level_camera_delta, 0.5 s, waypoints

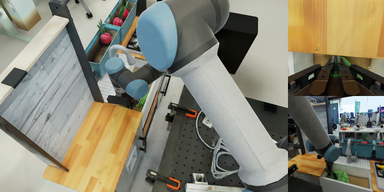R -70 900 526, 16 98 -9, -94 18 28, 4. Camera 1227, 0 83 55, 100 0 0

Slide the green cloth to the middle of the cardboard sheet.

R501506503500500500501
